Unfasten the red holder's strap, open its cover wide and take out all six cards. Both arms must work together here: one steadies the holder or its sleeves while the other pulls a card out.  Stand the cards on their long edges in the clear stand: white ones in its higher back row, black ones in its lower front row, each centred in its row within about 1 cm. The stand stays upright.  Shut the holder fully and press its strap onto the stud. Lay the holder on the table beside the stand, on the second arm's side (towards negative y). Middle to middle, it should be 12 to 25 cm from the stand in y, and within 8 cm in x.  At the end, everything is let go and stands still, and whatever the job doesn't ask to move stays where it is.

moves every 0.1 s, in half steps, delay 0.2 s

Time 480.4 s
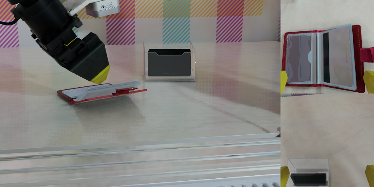C517 R526510443501560580600496502092 L478534393552579533548505412092

L516492502505502491500
L514492502505502491500
L514492500505502491500
L512494500503502492500
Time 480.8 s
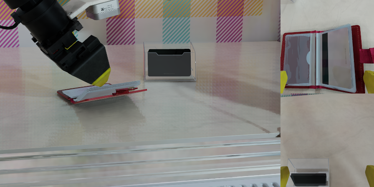C517 R526510443501560580600496502092 L479534394553578534548505412092

L508494499503502494500
L506496501
hold
hold
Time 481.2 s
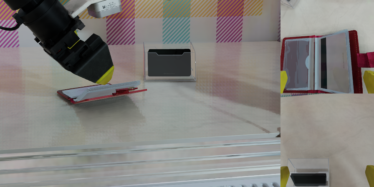C517 R526510443501560580600496502092 L480533394556576535547505412092

hold
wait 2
L496512499
L496522499
L496528499
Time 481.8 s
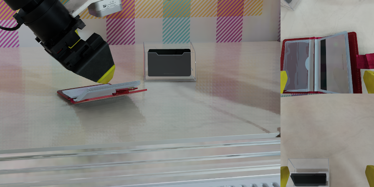C517 R526510443501560580600496502092 L480533394556575535547505412093

L497530504
L499532504
L502534500
L500534498
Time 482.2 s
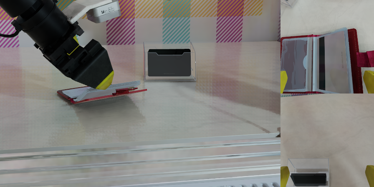C517 R526510443501560580600496502092 L480536393557574535547506412093

L502532498
L502528500
L502526500
L500528502
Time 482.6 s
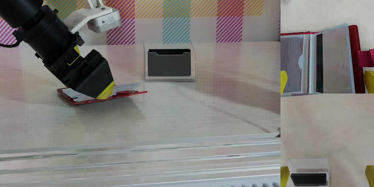C517 R526510443501560580600496502092 L480539392557574535547505412093

L498526502
L496526499497498506500
L498526500
L496526501
